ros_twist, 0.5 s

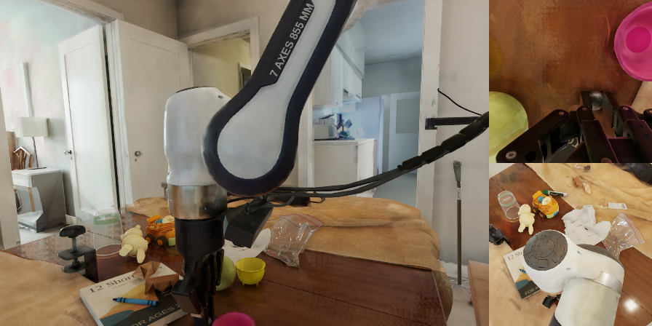R 489 286 13, 0 0 -100, -35 94 -1, 20. Camera 200 554 297, 60 -80 -11, -80 -60 -3

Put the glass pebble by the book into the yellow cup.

twist: {linear: {x: 0.003, y: -0.002, z: -0.001}, angular: {x: -0.01, y: -0.01, z: -0.01}}
gripper: {position: 0.000}
